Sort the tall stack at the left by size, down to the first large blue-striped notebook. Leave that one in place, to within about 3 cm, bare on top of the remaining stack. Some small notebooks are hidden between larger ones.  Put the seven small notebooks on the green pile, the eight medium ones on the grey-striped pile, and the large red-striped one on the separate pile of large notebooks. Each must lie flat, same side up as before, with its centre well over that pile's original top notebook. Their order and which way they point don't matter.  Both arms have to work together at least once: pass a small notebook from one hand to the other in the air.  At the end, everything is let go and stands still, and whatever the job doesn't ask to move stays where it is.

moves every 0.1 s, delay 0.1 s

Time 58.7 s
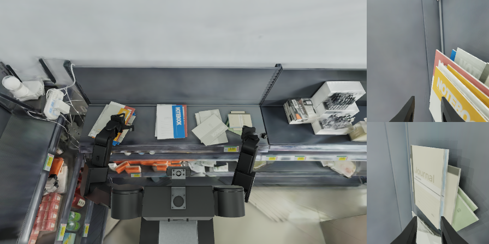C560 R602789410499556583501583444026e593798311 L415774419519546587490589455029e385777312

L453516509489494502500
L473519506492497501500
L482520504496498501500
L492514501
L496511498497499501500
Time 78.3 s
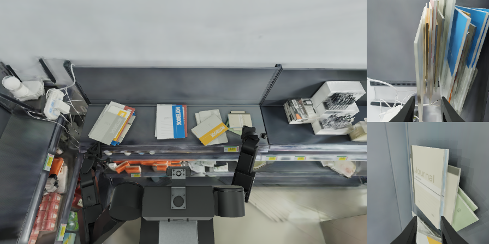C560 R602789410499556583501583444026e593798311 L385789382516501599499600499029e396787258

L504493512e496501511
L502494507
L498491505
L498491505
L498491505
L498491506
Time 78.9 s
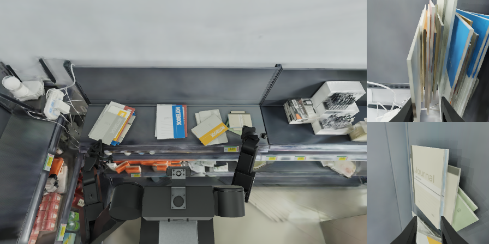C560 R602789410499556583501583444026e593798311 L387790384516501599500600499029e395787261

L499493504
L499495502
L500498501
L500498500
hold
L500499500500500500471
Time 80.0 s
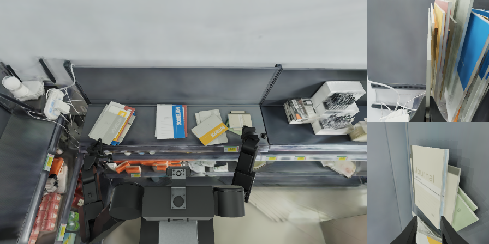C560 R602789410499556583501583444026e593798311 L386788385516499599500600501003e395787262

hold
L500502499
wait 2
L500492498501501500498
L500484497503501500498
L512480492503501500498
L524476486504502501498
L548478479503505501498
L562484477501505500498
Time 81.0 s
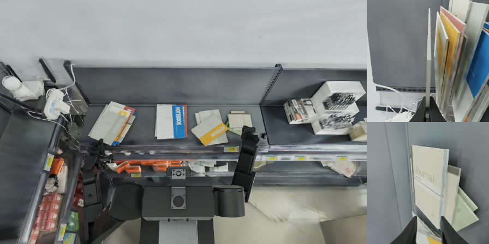C560 R602789410499556583501583444026e593798311 L392782383517499598500600501003e395787259

L576488478501507499498
L582490482501509499498
L582490491502509499498e509508502
L581491498502509499498e507511514
L581493506501511500498
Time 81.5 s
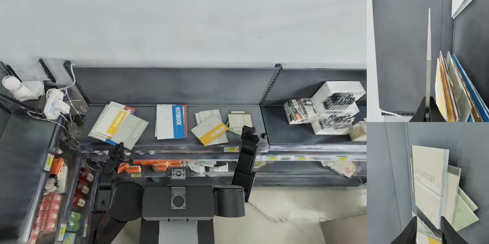C560 R602789410499556583501583444026e593798311 L425781377525502597499600499003e402790255

L579488513503510498498
L578485516505509497498
L578489515503509497498
L577491515502509497498
L576488516503509498498e528519551
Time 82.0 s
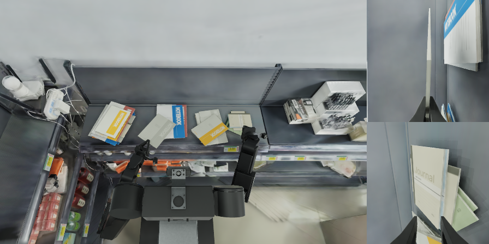C560 R602789410499556583501583444026e593798311 L461782383539504592497600496003e410800273

L575492516502509498498e530516552
L573497516501509499498
L571501516499508499498
L570501516498509500498
L567500515498509500498
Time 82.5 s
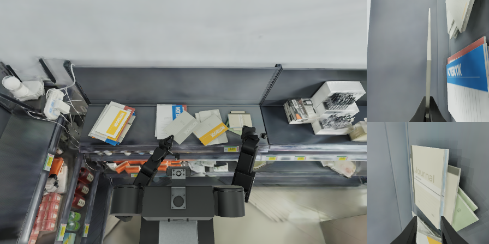C560 R602789410499556583501583444026e593798311 L496781391551505586497600496003e425807295

L564500515498508501498
L563502513497508502498e533496543
L563502513498508502498e531492544
L554505511498508502498
L547511509496507502498
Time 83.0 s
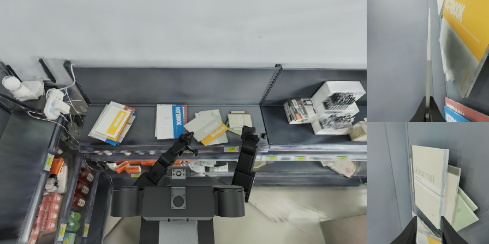C560 R602789410499556583501583444026e593798311 L524784398561512578492599492003e440806314

L529515505496504502498
L516514503498502502498
L507506501e498497508
L505500501e498497508
L504497501
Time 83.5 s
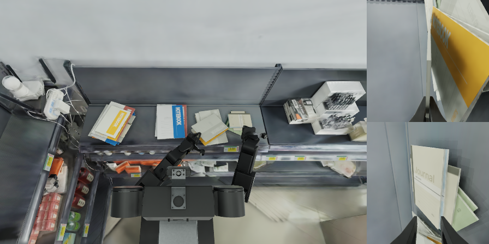C560 R602789410499556583501583444026e593798311 L534790399564517575489598486003e446805320

L500498503
L500498503
L500498503
L500498502
hold
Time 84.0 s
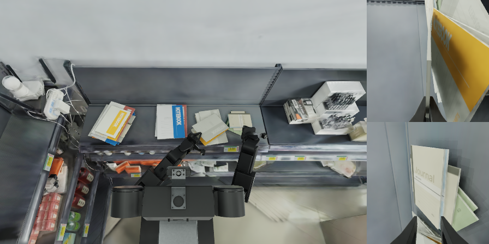C560 R602789410499556583501583444026e593798311 L535790400564517575489599487003e446805321

hold
hold
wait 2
L500499500496500503528
L501498500493500506528
L503487501489500509520
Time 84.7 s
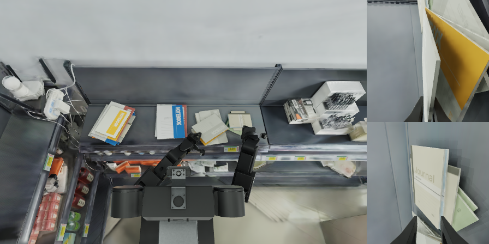C560 R602789410499556583501583444026e593798311 L534793400563525573483597482018e446804323

L505479500485500512500
L504475497487500508500e525484529
L500479493490500505500e518488520
L485487491496498504500
L482487489500497498500
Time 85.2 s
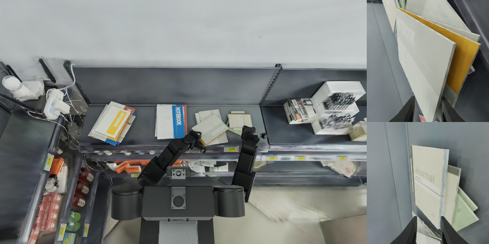C560 R602789410499556583501583444026e593798311 L532791398554555564462583460029e452798333

L473483490505495493500
L461485495508492490500
L445488502509489491500e453511473
L440486504510488492500e451507474
L435487507508489495500
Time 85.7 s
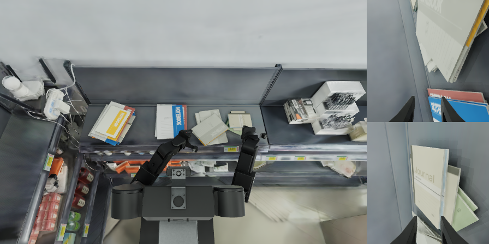C560 R602789410499556583501583444026e593798311 L516781398552539576477592468029e441801327

L434492507504490496500
L433495509502491498500
L431497511500492499500
L431499511499492500500
L430499512499491500500
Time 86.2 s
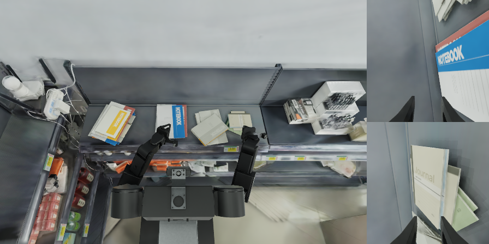C560 R602789410499556583501583444026e593798311 L483776404542532585485595472029e420799319

L432500511498492500500e458486483
L430502512498491500500e458483483
L426505515497491502500
L429507514496491501500
L431508514495491501500
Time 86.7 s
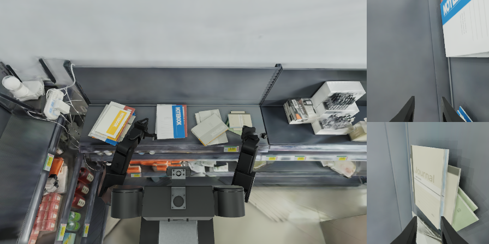C560 R602789410499556583501583444026e593798311 L451772411532531590488595471029e401791313

L433510512493492501500
L433512512490492502500
L435511512489492502500
L437507514490492502500
L439508513489493502500e473468505
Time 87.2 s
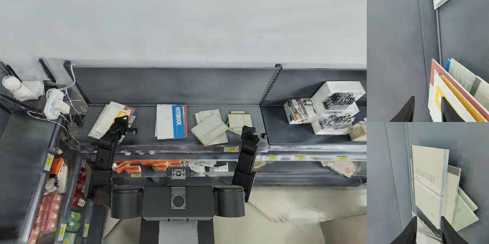C560 R602789410499556583501583444026e593798311 L421776416521544587489590457029e388781310

L446512511489494502500e477470504
L452513509489494503500
L473518506493496501500
L486519505497498500500
L493516500
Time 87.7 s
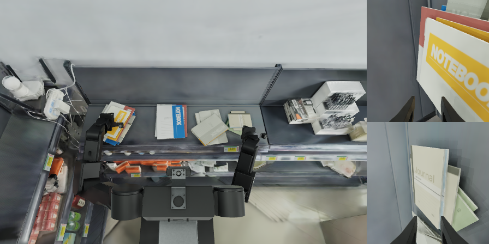C560 R602789410499556583501583444026e593798311 L401779421514555582491584446029e380770312

L495512497497499501500
L497507497
L498507497
L498507497
L498507497
L499505498
